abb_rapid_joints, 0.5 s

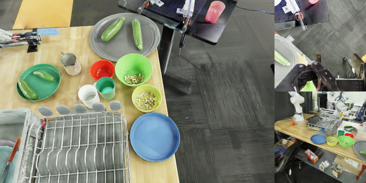R joints 8 -39 13 -137 20 93 24, 280 193 454, -17 17 -97, 18 97 14, 57. Camera 912 284 706, -38 -23 -89, -51 86 0
MoveAbsJ [7.7,-39.0,12.8,-137.1,19.9,93.3,24.3], vmax, fine, tool0;
g_MoveTo 57.2;

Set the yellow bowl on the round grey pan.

MoveAbsJ [8.2,1.3,18.2,-116.3,-3.9,98.3,5.4], vmax, fine, tool0;
g_MoveTo 41.8;
